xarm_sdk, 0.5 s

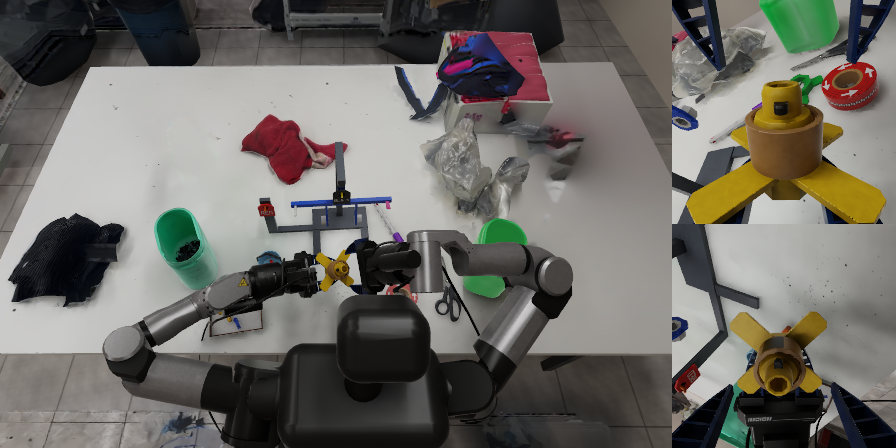R 305 13 199, 32 46 -83, -90 -14 -42, 78. L 337 57 124, 29 -90 -34, -90 -14 -41, 44. Camera -125 43 1157, 51 0 -86, -1 -100 -1
right.set_servo_cartesian([305.3, 12.7, 198.7, -153.2, 21.8, -70.8])
right.set_gripper_position(652)
left.set_servo_cartesian([336.8, 56.6, 124.3, -129.9, -58.1, -126.8])
left.set_gripper_position(364)

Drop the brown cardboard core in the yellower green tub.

right.set_servo_cartesian([308.3, 20.2, 192.1, -152.6, 22.0, -70.5])
left.set_servo_cartesian([336.8, 56.6, 124.4, -129.8, -58.1, -126.9])
left.set_gripper_position(165)
